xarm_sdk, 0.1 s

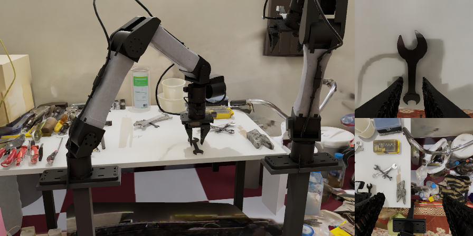R 272 -356 310, 44 2 -90, -2 -100 -3, 94. L 195 -39 20, 5 -1 -100, -3 -100 0, 34. Camera -845 166 456, 94 -13 -32, -14 -99 0
right.set_servo_cartesian([272.2, -356.2, 310.4, -177.9, -25.7, -2.0])
right.set_gripper_position(850)
left.set_servo_cartesian([194.9, -39.2, 19.5, 179.7, -2.7, -2.0])
left.set_gripper_position(307)

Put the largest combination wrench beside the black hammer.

right.set_servo_cartesian([272.1, -356.1, 310.4, -177.9, -25.7, -2.0])
left.set_servo_cartesian([212.0, -29.3, 66.1, 176.4, -5.7, -4.2])
left.set_gripper_position(374)
